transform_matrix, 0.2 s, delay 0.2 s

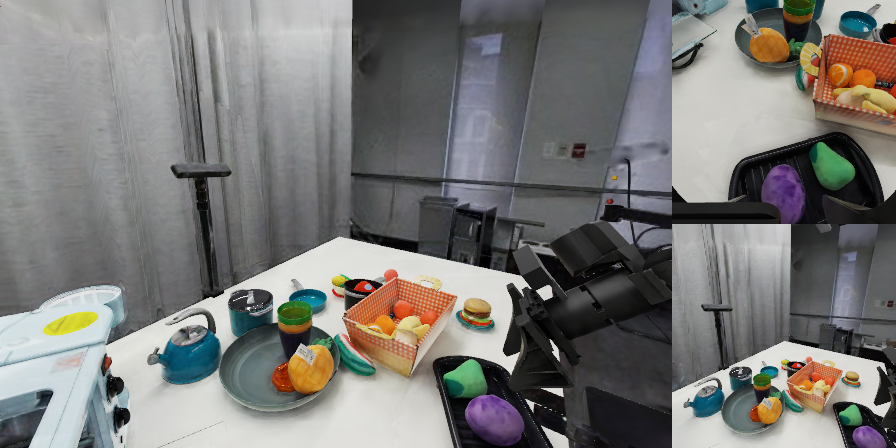R 243 -57 149, 73 14 -67, 20 -98 1, 74. Camera 257 420 480, 54 -80 -27, -82 -57 2
matrix: 0.657 0.199 0.727 0.243 0.143 -0.980 0.139 -0.057 0.740 0.013 -0.672 0.149; gripper: 0.074

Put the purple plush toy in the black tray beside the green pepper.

matrix: 0.668 0.208 0.714 0.239 0.144 -0.978 0.149 -0.056 0.730 0.003 -0.684 0.152
